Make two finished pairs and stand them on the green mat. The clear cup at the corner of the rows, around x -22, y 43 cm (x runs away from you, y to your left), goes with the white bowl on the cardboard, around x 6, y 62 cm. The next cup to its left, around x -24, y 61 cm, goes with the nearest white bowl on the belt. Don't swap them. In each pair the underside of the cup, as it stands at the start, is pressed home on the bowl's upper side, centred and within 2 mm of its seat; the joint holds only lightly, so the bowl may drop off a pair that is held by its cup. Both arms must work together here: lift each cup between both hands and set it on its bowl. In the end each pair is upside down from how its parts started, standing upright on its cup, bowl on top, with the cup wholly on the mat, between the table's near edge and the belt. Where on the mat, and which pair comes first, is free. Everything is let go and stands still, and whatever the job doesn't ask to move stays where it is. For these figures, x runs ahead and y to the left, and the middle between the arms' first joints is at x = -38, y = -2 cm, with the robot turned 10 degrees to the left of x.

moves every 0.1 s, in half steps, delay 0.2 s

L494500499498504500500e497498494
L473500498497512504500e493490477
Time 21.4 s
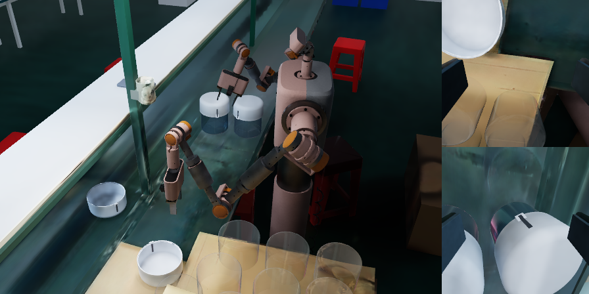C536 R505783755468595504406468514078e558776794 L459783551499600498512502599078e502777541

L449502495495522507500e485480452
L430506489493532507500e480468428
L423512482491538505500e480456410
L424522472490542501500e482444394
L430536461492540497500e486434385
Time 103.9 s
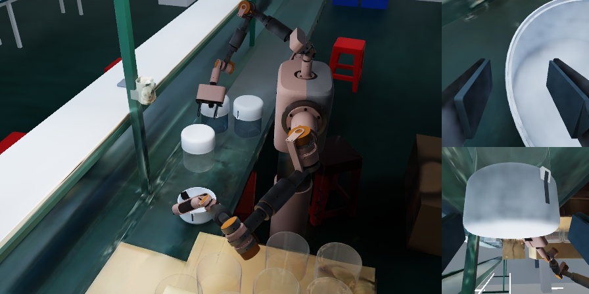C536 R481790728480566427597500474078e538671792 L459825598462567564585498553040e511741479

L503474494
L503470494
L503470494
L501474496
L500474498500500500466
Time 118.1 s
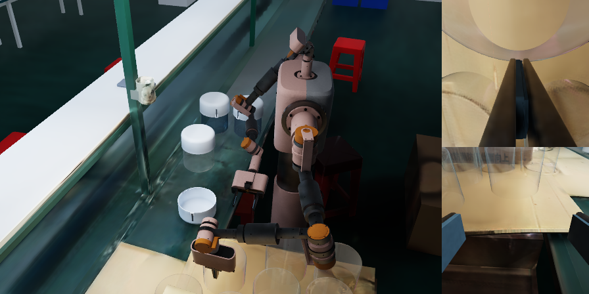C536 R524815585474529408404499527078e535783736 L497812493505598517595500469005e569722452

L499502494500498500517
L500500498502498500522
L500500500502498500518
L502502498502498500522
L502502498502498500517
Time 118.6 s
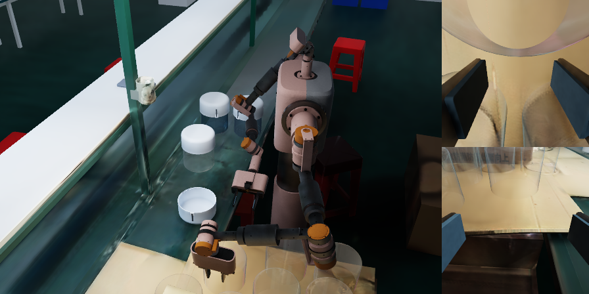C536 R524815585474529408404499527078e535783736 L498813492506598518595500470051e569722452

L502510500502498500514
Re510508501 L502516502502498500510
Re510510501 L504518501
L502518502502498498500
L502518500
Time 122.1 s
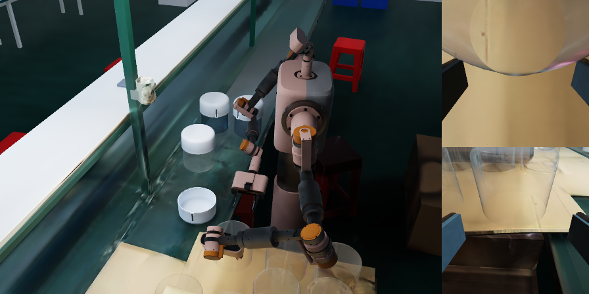C536 R524817584474529408404499527078e539787735 L507818523513587547596500472078e565722452

R498510488 L507500523508498497500
R498510486 L506500527510500497500
R496508486 L505500525508500497500
R496506486 L507500525508500497500
R496504484 L508500527510500499500
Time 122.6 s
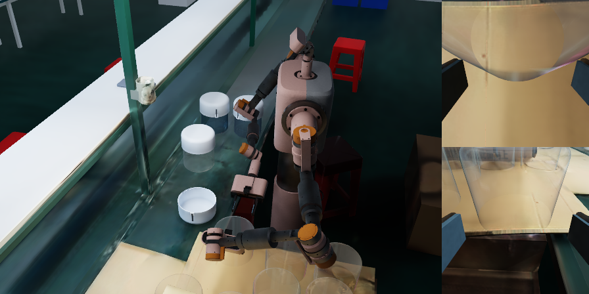C536 R523819581474529408404500527078e540787732 L509818530516583554596500472078e563722453

R498502484 L507500523510500497500
R498500484 L507500523510498497500
R496500484 L508500527510498497500
R496500484 L507500523508500497500
R498496488 L506498515
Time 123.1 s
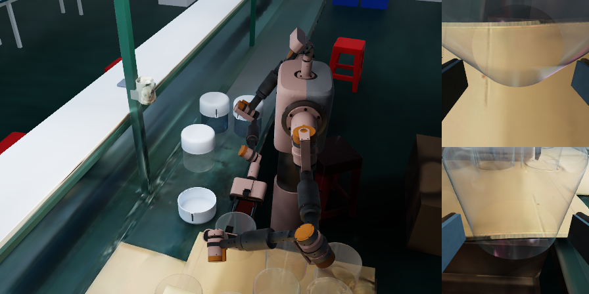C536 R522820577474529408404499527078e540787728 L511817536517578560596500473078e561723453

R498494488e507504491 L506496511
R499494492e505504493 L507496509
R499494496 L505496507
R499492496 L506492511
R499490494 L508492513
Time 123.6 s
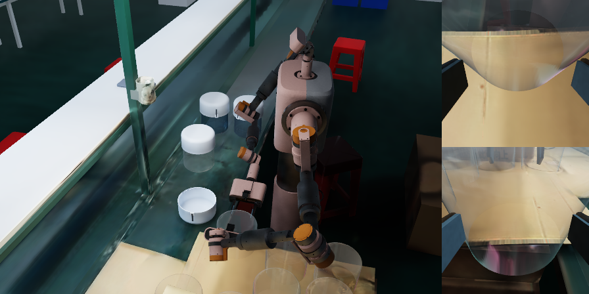C536 R522820575474530408404499527078e540787726 L512817539517577561596500473078e561723453

R499488496 L508490511
R499486496 L505488509
R499478496 L505480509
R500468498 L505474509
R499468496 L505476509
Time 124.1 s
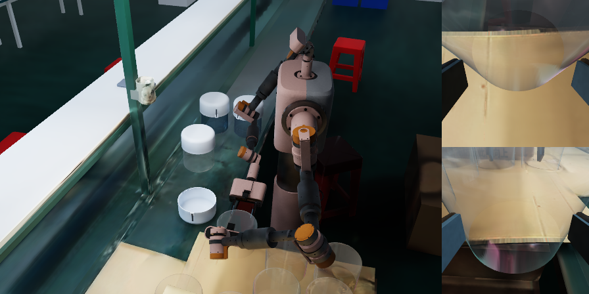C536 R522819575474531409404498527078e539786726 L512816539516578560596501473078e562723453

R497466496 L505474507
R497462496 L505468507
R497460496e498498498 L505466507
R497460496e500500498 L505466507
R497460496 L505466507
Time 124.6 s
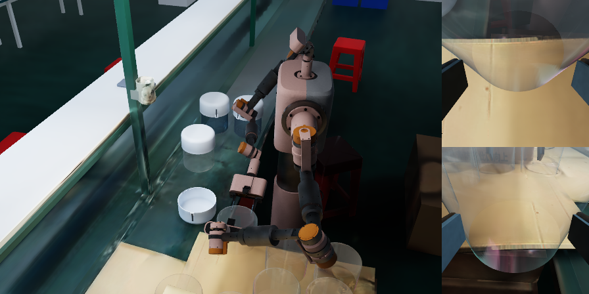C536 R522814576474532409404498527078e537784726 L512811539516578561596501473078e564722452

R497460494 L505466507
R497468494 L505474507
R497480496 L505486507
R499488496 L505492509
R499490496 L505494509
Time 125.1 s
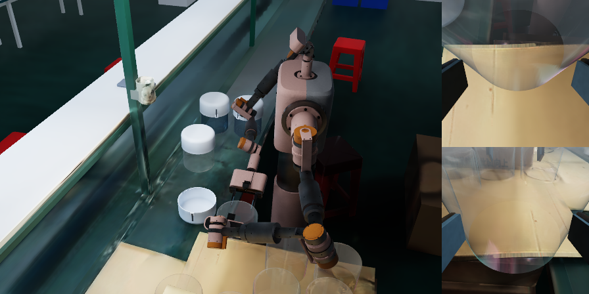C536 R521807575474532409404498527078e536783727 L512805539516578560596501473078e566722452

R497490496 L505494509
R497490496 L505494509
R499490496 L505494507
R499490496 L505494507
R499490496 L505494509
R497490496 L505494509
R497490496 L505494509
R497490496 L505494509
R497490496 L505494507
R497490496 L505494507
R494482501 L500484514
R489474508 L497476521
R485470512 L493472525
R485470512 L491472525
R485470512 L491472525
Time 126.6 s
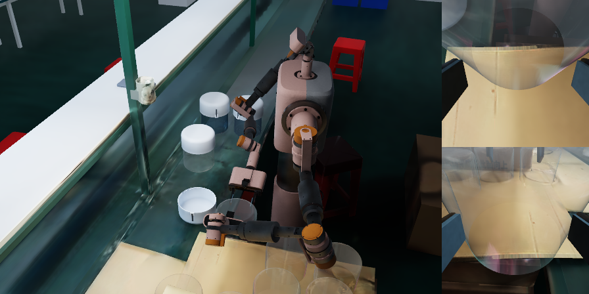C536 R520804577474531409404499527078e534782728 L510802541516578560596501473078e565722452

R485470510498502498500 L493474523
R485472512500504498500e495496509 L493474525506502497500
R485472512 L491476525506502497500
R484472514 L490474528506502497500
R485474512500502498500 L489476526506502497500
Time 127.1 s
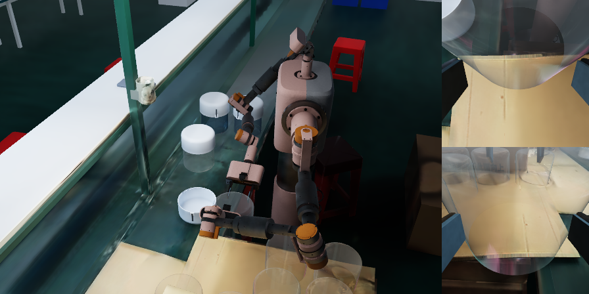C536 R517799581473532409404499528078e531779731 L507798545517578561596501472078e560722453

R483476512502504498500 L490478528506502497500
R484476514502504498500 L488480528508504497500
R484478514502504498500e497498508 L486478530508504497500
R485480512e501500508 L490480528506504497500
R484482514500504498500 L490482528508504497500
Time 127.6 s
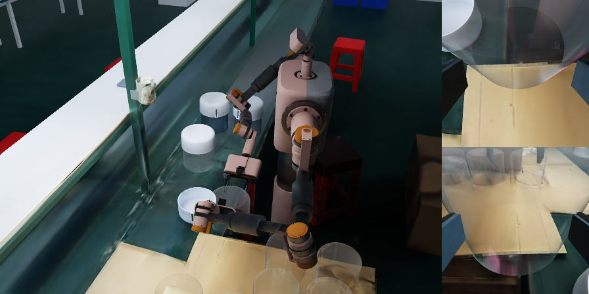C536 R514795585472535411405499530079e528776734 L504794549519576562595501470078e554723454

R482484517502506500500 L486484532510504497500
R482486517504506499500 L484484532508504497500
R484486514502506498500 L488486530507504495500
R484488514502506498500 L488488530507504495500
R484490516504506497500 L486490530507504495500
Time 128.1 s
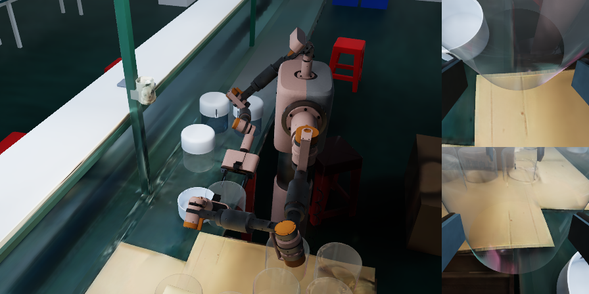C536 R511792590469538413406499534079e528775736 L498792554522574564594501466078e545722456

R482492517504504497500 L486490532507504495500
R484492514502504498500 L488490530507504495500
R484492516502506498500 L488490530507504495500
R482492517502506498500 L488492530507504495500
R482492517502506498500 L486492530507506495500
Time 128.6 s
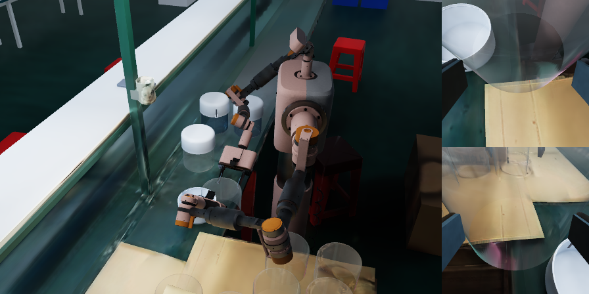C536 R507792594466543416407499537079e526774738 L494792559526571566593501462078e537723459

R484492514502504498500 L488492528507504495500
R484492514502504498500 L488492530507504495500e470512516
R482492517502506500500 L486494530507504495500
R480494517502506500500 L486494530507504495500
R482494515502504498500 L488492528507504495500
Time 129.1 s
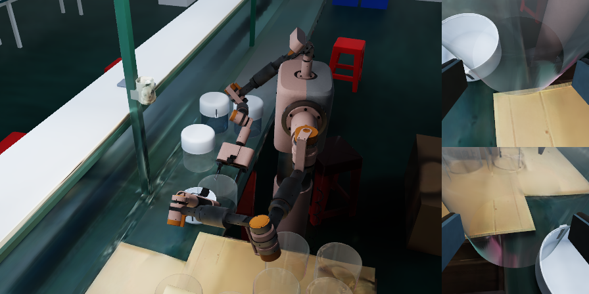C536 R504792599463546419409499541079e525772741 L489792564530568567591501459078e529724463

R482494515502504498500 L488492528505504495500
R482492517502504500500 L488492530505504495500
R480492517502504500500 L486494530507504495500
R482494515502504500500 L488494528507504495500
R482494515502504500500 L488494528505504495500
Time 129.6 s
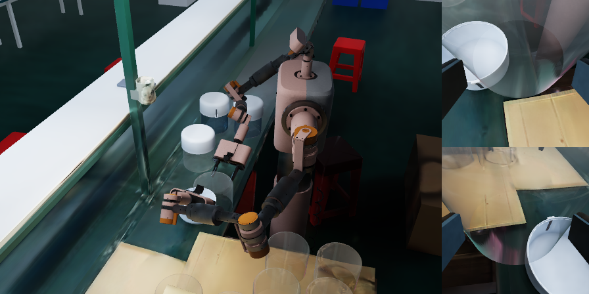C536 R501792603462549422410500544079e524770743 L485792569533565568590501456079e522725467

R482494517502504498500 L488492530505504495500
R480494517502504500500 L488492530505504495500
R482494515 L490494528506504497500
R482494515500504500500 L488494528506502497500
R480494517 L488494530505502495500
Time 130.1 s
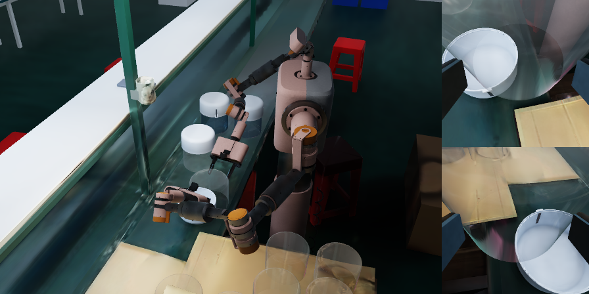C536 R497792608460553425411500546079e522768746 L480793574536563569589501453079e515726472

R478492517500504498500 L486494530503504496500
R480494517 L488494528503502496500
R480494515500502500500 L488494528504502497500
R480494517 L488494530506502497500
R478494517500502500500 L488494530505502495500
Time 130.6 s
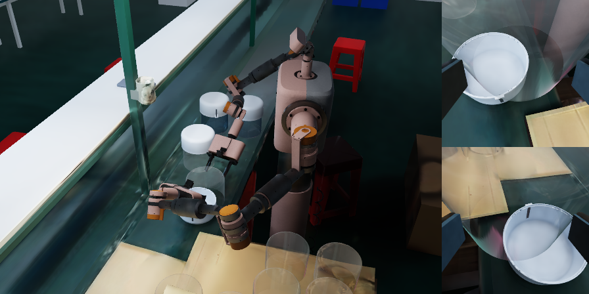C536 R493793614459555427412500548079e522766750 L475793580538561570588501452079e508727478

R480494517 L490494528
R482492515 L489494526
R483494512500502500500 L491492523
R483494510 L493492523
R485494508 L495494521
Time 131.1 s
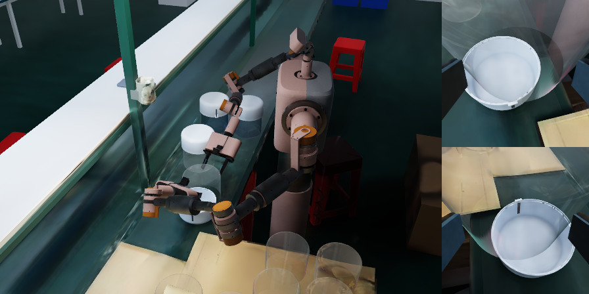C536 R489793618459556428413500549079e521764754 L471794585539560570587501451079e504728483

R487494508 L494492519
R487492508 L496492519504502497500
R489492506 L498492516
R490492503 L498492516
R490492503 L500492516
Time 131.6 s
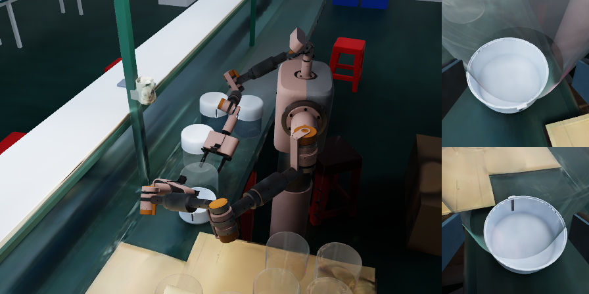C536 R487793621459556428413500550079e521762756 L469794588539560570587501451079e501728486

R490494503 L498494514
R490494503 L500494514
R490492501 L500492514
R492492501 L502492512
R492492501 L502492512
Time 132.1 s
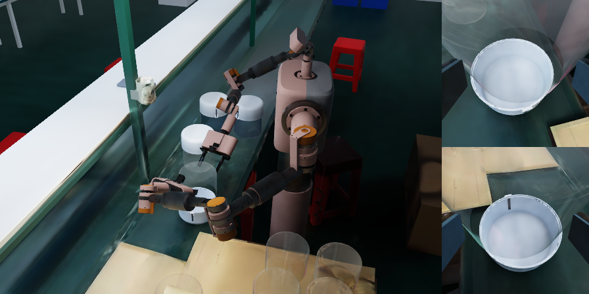C536 R485793623459557429413500550079e521761758 L467794590540559570587501450079e500729488

R492492501 L502492512
R494492499 L502492512
R494492499 L502494512
R494492499 L504492512
R494492499 L504492512
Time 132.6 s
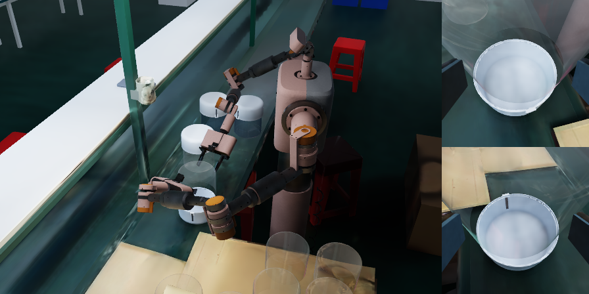C536 R484794624459557429413500550079e521761759 L466794591540559570587501450079e499729489

R494492499 L501492510
R492492499 L502492512
R492492499 L502492512
R494492501 L502492512
R494492501 L504492512
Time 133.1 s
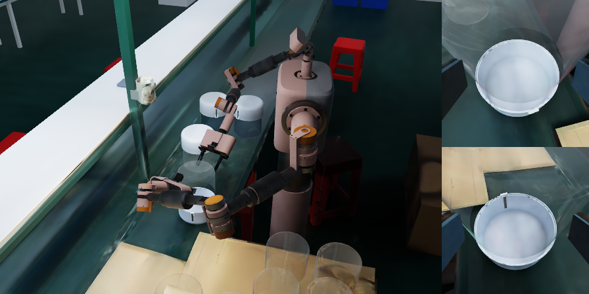C536 R484794625459557429413500550079e521760760 L465794592539559570587501450079e498729490

R494492499 L503492510
R496490497 L503494508
R496492497 L505492507
R497492496 L505492507
R497492494 L505494507
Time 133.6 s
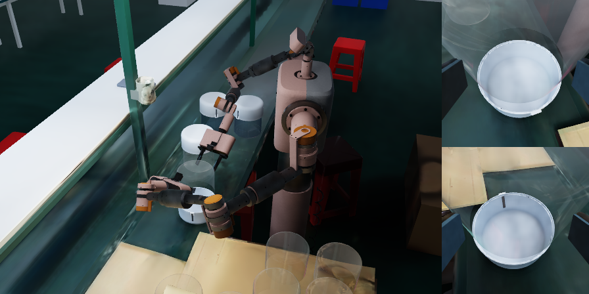C536 R483794626459557429413499550079e521760761 L465794593539559570587501450079e498729491

R497492494 L505492507
R497492496 L505492507
R496492497 L505492507
R497492494 L505492507
R497492494 L507492507
R497490494 L507494507
R497492496 L505492507
R497492496 L505492507
R497492494 L505492507
R497500492 L507498505
R499508492 L508502503
R501508492 L510502503501500496500
R499506492 L509504505
R497508494 L507506507
R497508496 L505508507
R497506496 L505506507
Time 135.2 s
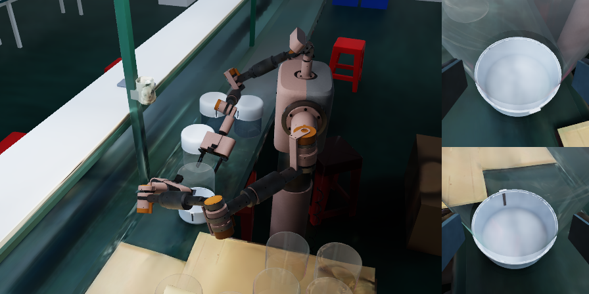C536 R483797625459557429413500550079e522762760 L465797592540559570587501450079e498730491

R497502496 L507502507
R497500494 L505502507
R495502495 L505502507
R496502497 L505502507
R497500496 L507500507
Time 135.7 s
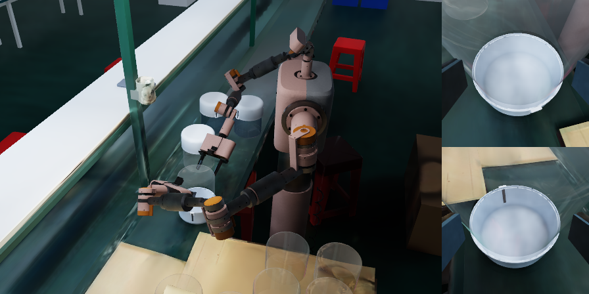C536 R483800625459557429413500550079e523763761 L465800592540559570587501450079e498731491

R497498494 L507500507
R497498494 L505500507
R497500496 L505500507
R497498496 L505500507
R497496494 L507498507
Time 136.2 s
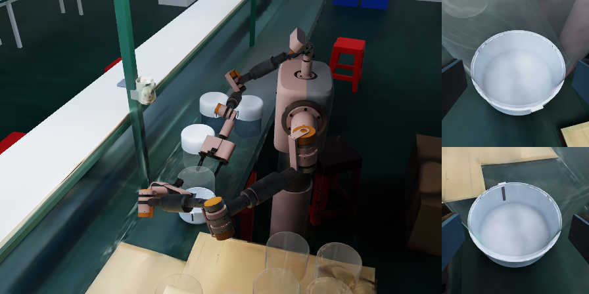C536 R483802625459557429413500550079e524764760 L465801592540559570587501450079e498732492

R495496495 L505498505
R495496495 L505498505
R497498494 L507498507
R497498496 L507498507
R497498496 L505500507
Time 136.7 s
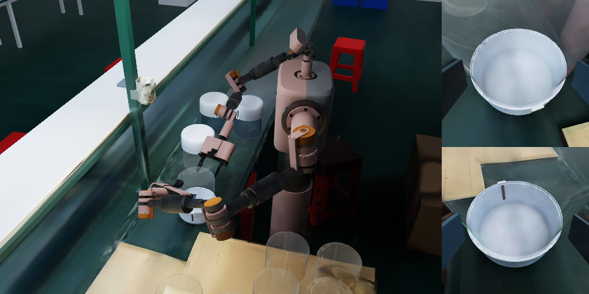C536 R483803625459556428413500550079e524765760 L465802592540559570587501450079e498733492

R497498494 L505500507
R497498494 L505498507
R497498496 L505498507
R497498496 L507498507
R497498496 L507498507
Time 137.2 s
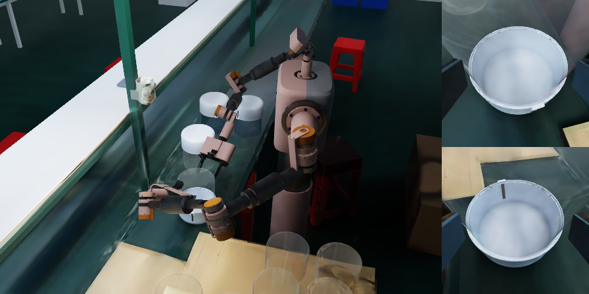C536 R483804625459556428413500550079e524765760 L465804592540559570587501450079e498733492

R497496496 L505496507
R497496496 L505496507
R497496496 L507496507
R497494496 L507496507
R497496496 L505496507
R497496496 L505496507
R497496496 L507496507
R496496497 L507496507
R496494497 L505496507
R497494496 L505496507
R497496496 L505496507
R497496496 L507496507
R497496496 L507496507
R497490496 L505490507
R497484496 L505484507
R497476496 L507476507
R497470496 L507470507
R495476495 L505478507
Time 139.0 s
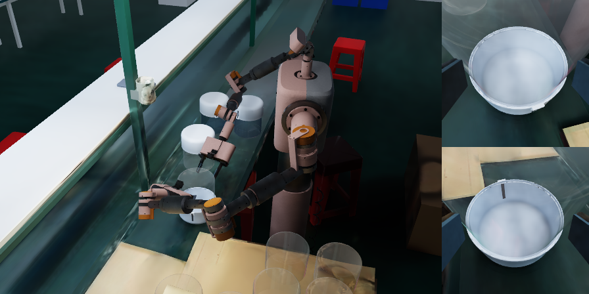C536 R484803625459557429413500550079e524765761 L465803592540559570587500450079e498733492

R495486495 L505486507
R497490494 L505492505
R497490494 L505492505
R497490494 L507492507
R495490495 L505492507
R495490495 L505492505
R495490495 L505492507
R497490494 L505492507
R497490494 L507492505
R497490494 L505492507
R497490494 L505492507
R496490497 L505492507
R495490495 L505492507
R497490494 L505492505
R497496494 L507500505
R497504494 L507506507
R495506495 L505508507
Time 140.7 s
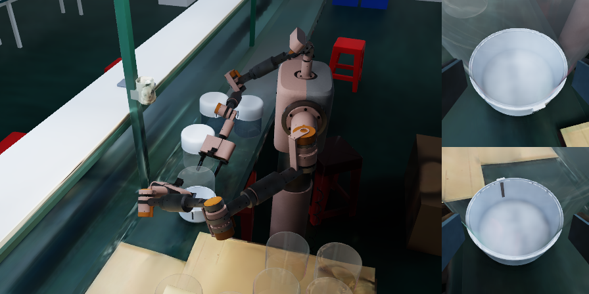C536 R484802625459557429413500550079e524764761 L465801592540559570587500450079e498732492

R497504496 L505506507
R500500502 L500500500
R505496507 L497498492
R510496515 L492500487
R513500520 L487502480
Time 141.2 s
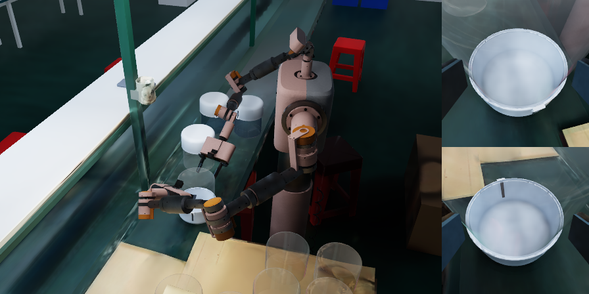C536 R484803625458556428413499550079e525765762 L465803592541558571587499450079e497733492

R513504520 L483504478
R510512517502502498500 L485512482
R510520513 L488522485
R510522511504500497500 L492522489
R507524507 L495524493
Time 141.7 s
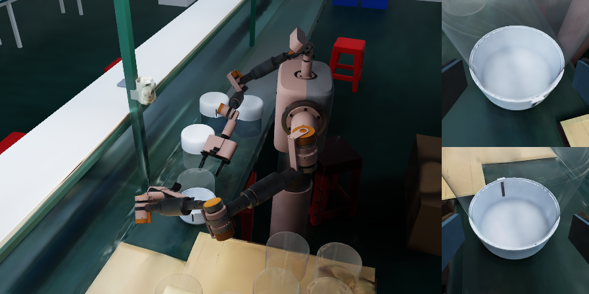C536 R486804629458555428414500550079e527766765 L463805588542557571586500449079e497734493

R503526504506500497500 L496526497
R503526504506500497500 L497526496
R502526502506500497500 L498526498
R502528500 L498528498
R500526500504500497500 L498528500
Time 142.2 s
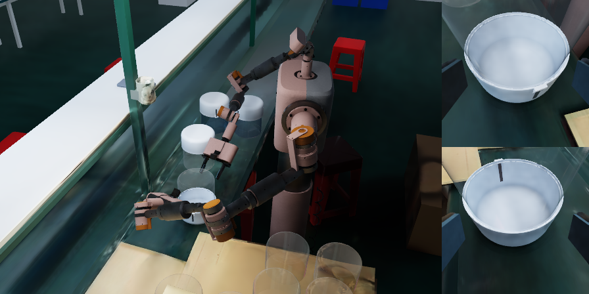C536 R487810631459559431414499550079e527767765 L462811587542557571586500449079e497738495

R500528500506500497500 L498528500
R500528500506500497500 L498528500
R502526500506500497500 L500528500
R502526500505500495500 L500528500
R502528498 L498528500
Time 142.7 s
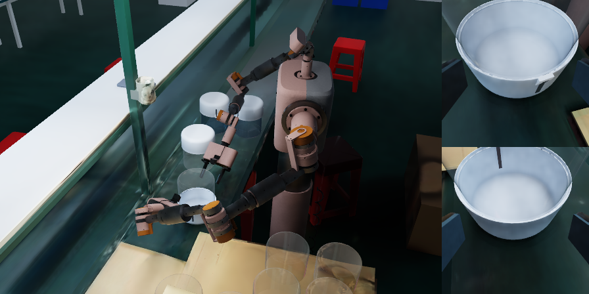C536 R487817631460562433414499550079e527768763 L462817587542557571586500449079e497741497

R500526498504500497500 L498526500
R500526500506500497500 L498528500
R500526498 L500530500
R500528498504500497500 L500528502
R499528496 L501526504
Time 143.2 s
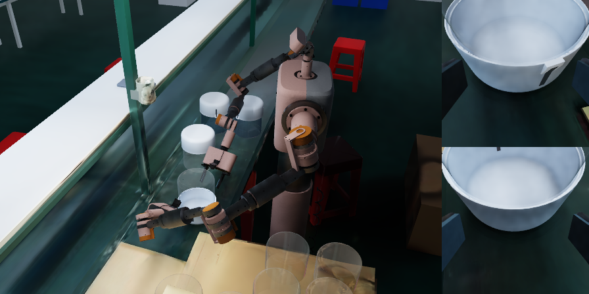C536 R487824631462567436414500551079e527769761 L463825587542557571586500449079e496745500

R499528494 L501528504
R499526494 L503526504
R494518487 L508518513
R489510479 L511510521
R489506479 L509506519
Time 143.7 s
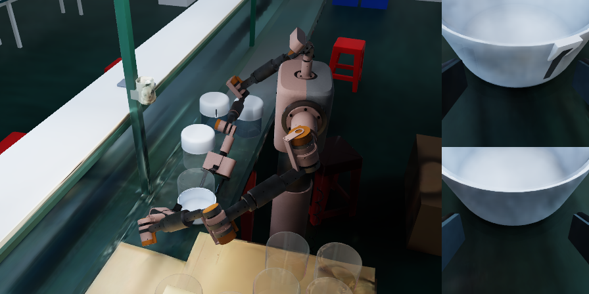C536 R486830629463568437414500551079e528771758 L463831588541557571586500450079e496749503

R494502487 L506504511
R497498494 L501500504
R499496496 L503498504
R497496496 L505498505
R497494494 L505496505
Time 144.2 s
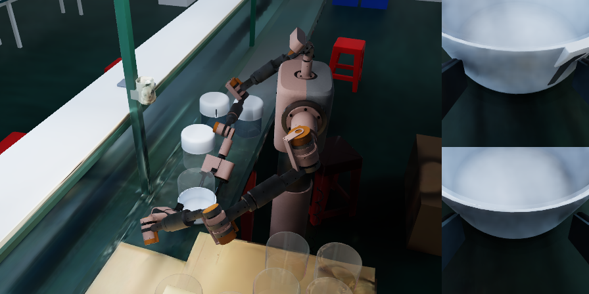C536 R485831627463568436414500550079e527771755 L465832591541558570586500450079e496749503

R497494494 L505496505
R497492494502500500492 L505496507502500500492
R497490492500500500492 L507494507502500500492
R497492492498500500490 L507494507500500500490
R497490492498500500491 L507494509502502500492
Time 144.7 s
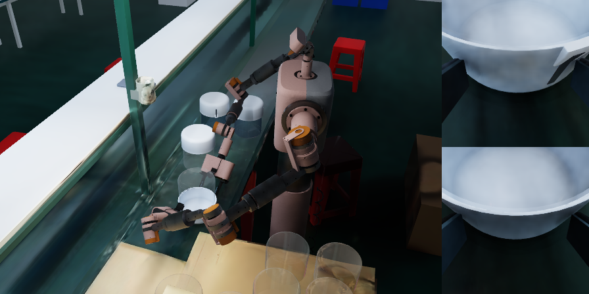C536 R485831627464570438414500550075e526770754 L465832591540559570587500450075e497749502

R495480491496500503494e494492499 L507492509502502498494
R497484494 L507490507502500498495
R497482494 L507488507502500498495
R497480492 L507484507502502498506
R495472493496500501506 L505476507
